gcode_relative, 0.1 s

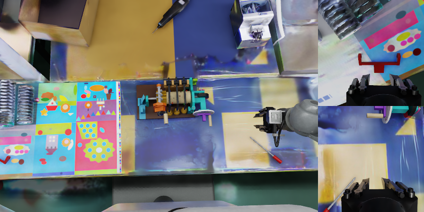R 349 -359 88, 16 14 -98, 99 -3 16, 31. L 246 688 70, -25 14 -96, -47 -88 0, 49. Camera 136 23 1135, 26 -1 -96, -3 -100 0

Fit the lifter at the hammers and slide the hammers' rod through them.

T1 G91 G1 X-7.6 Y-7.5 Z-0.5 A0.7 B-0.6 C-2.2 S32.8
T2 G91 G1 X0.1 Y0.9 Z0.6 A0.2 B0.2 C-0.2 S49.5
